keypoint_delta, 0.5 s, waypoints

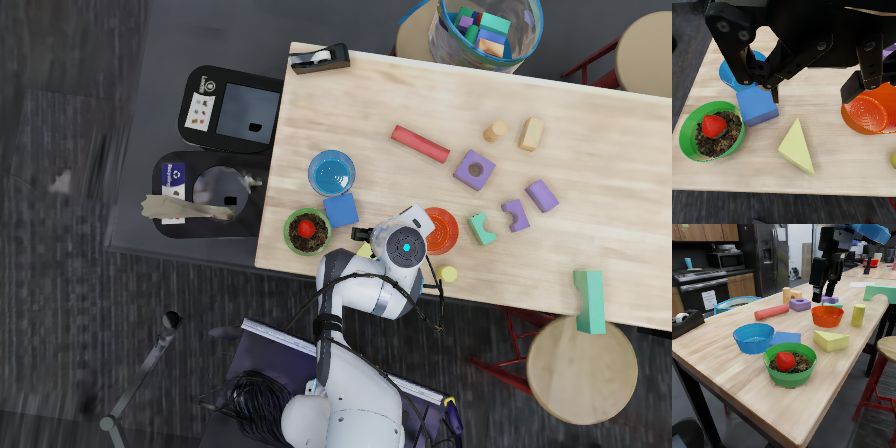R 101 1277 71, -5 99 11, 99 6 -14, 80. Camera 1412, 0 100 8, 100 0 0

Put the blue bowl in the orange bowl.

R352511631585516470518481476
